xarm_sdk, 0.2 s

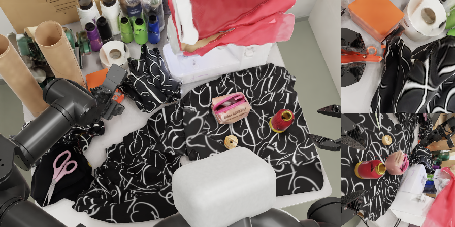R 350 -373 124, 50 73 -47, 82 -57 0, 78. L 530 208 14, 37 -19 -91, -63 -77 -10, 20. Camera -12 96 1305, 35 -5 -93, -13 -99 0
right.set_servo_cartesian([350.3, -373.5, 123.8, -179.9, -62.0, 55.3])
right.set_gripper_position(719)
left.set_servo_cartesian([530.4, 207.6, 13.6, -173.5, -24.0, -42.3])
left.set_gripper_position(188)

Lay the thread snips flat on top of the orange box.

right.set_servo_cartesian([350.3, -373.5, 123.8, -180.1, -62.0, 55.4])
right.set_gripper_position(713)
left.set_servo_cartesian([530.4, 207.5, 13.6, -173.5, -24.0, -42.4])
left.set_gripper_position(0)
